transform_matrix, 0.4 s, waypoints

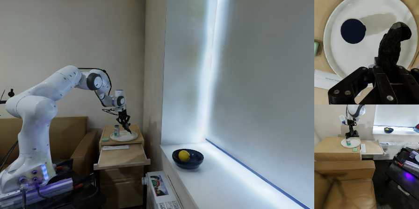R 746 259 160, 18 4 -98, 93 -34 16, 17. Camera -198 -848 586, 79 60 -15, 61 -79 2
matrix: 0.330 0.927 0.180 0.746 0.939 -0.342 0.037 0.259 0.095 0.157 -0.983 0.160; gripper: 0.017

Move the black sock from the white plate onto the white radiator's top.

matrix: 0.320 0.935 0.150 0.747 0.943 -0.329 0.039 0.248 0.086 0.129 -0.988 0.179; gripper: 0.000
